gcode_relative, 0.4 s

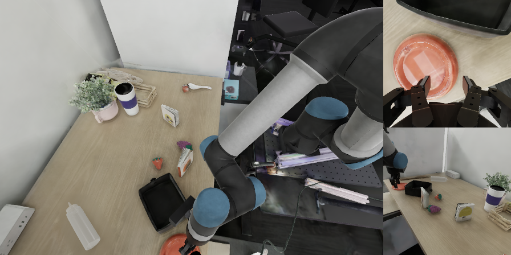R 429 448 49, 12 19 -98, -55 -80 -22, 51. Camera 427 506 766, 7 -58 -81, -99 -12 0

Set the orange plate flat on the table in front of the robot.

G91 G1 X0.5 Y-1.3 Z-12.4
